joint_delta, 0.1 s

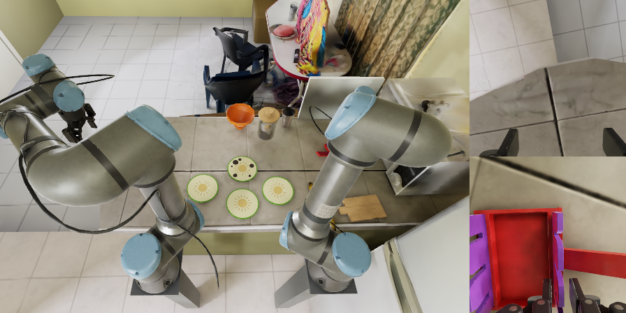R joints 61 -72 113 -131 -88 131, 527 -430 58, -1 4 -100, -34 94 4, 21. L joints -42 -92 -102 -78 90 -33, 430 581 242, 0 0 -100, 99 -17 0, 79. Camera -191 47 997, 57 -2 -82, -1 -100 1

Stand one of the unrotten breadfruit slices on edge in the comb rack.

R500483489527500500499 L500500500500500500501
